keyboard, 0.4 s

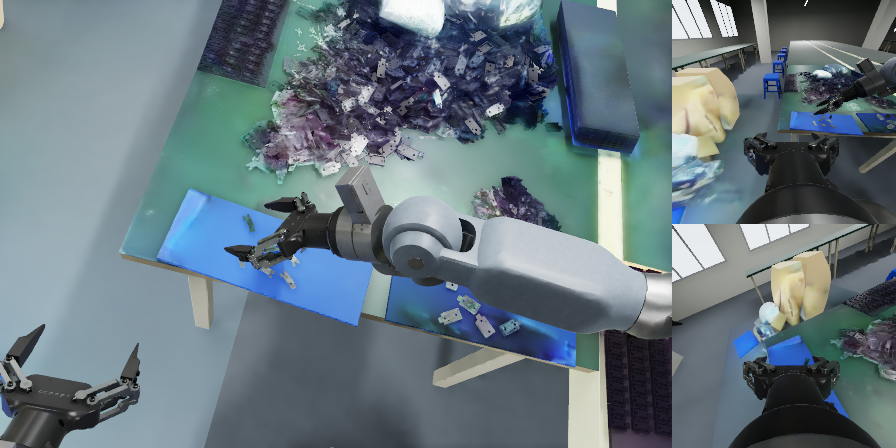R 10 780 336, -72 65 26, 52 25 82, 103. L -154 674 143, 12 57 81, 99 2 -16, 103. Camera 853, 17 90 41, 98 -19 0

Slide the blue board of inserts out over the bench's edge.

R> d7 f27 w17 q1
